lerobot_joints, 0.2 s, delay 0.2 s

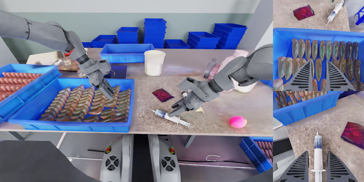R joints -54 -82 -32 -134 62 -61 27, 179 -170 70, 25 44 -86, 87 -50 0, 61. L joints -32 53 136 -91 -53 16 -54, 279 182 99, 2 -42 -91, -100 -5 0, 45. Base. Camera -235 25 532, 79 1 -62, 1 -100 0
{"right_j1.pos": -54.4, "right_j2.pos": -82.5, "right_j3.pos": -31.7, "right_j4.pos": -133.8, "right_j5.pos": 61.5, "right_j6.pos": -60.6, "right_j7.pos": 26.7, "right_grip.pos": 51, "left_j1.pos": -31.9, "left_j2.pos": 52.6, "left_j3.pos": 135.5, "left_j4.pos": -91.1, "left_j5.pos": -53.1, "left_j6.pos": 15.6, "left_j7.pos": -54.1, "left_grip.pos": 37, "forward.pos": 0.0, "left.pos": 0.0, "turn_left.pos": 0.0}

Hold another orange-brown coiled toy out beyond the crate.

{"right_j1.pos": -52.6, "right_j2.pos": -80.4, "right_j3.pos": -23.8, "right_j4.pos": -135.0, "right_j5.pos": 62.6, "right_j6.pos": -69.1, "right_j7.pos": 31.0, "right_grip.pos": 67, "left_j1.pos": -37.1, "left_j2.pos": 53.2, "left_j3.pos": 135.0, "left_j4.pos": -92.2, "left_j5.pos": -53.9, "left_j6.pos": 18.4, "left_j7.pos": -58.0, "left_grip.pos": 58, "forward.pos": -0.1, "left.pos": 0.2, "turn_left.pos": 0.0}
